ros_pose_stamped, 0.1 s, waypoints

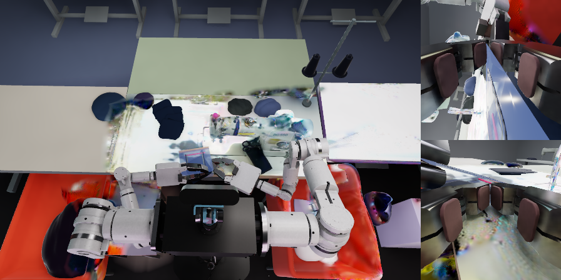R 430 3 20, 47 87 -13, 88 -47 0, 17. L 360 27 58, 16 -98 -12, -30 7 -95, 19. Camera -129 -10 1393, 46 2 -89, 2 -100 -1
right_pose: {position: {x: 0.4297, y: 0.0033, z: 0.0201}, orientation: {x: -0.647, y: -0.387, z: -0.564, w: 0.338}}
right_gripper: {position: 0.0169}
left_pose: {position: {x: 0.3602, y: 0.0272, z: 0.0576}, orientation: {x: 0.167, y: -0.731, z: 0.660, w: 0.045}}
left_gripper: {position: 0.0190}

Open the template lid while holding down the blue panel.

right_pose: {position: {x: 0.4293, y: 0.0029, z: 0.0193}, orientation: {x: -0.650, y: -0.384, z: -0.564, w: 0.335}}
right_gripper: {position: 0.0173}
left_pose: {position: {x: 0.3581, y: 0.0312, z: 0.0575}, orientation: {x: 0.171, y: -0.734, z: 0.656, w: 0.044}}
left_gripper: {position: 0.0173}
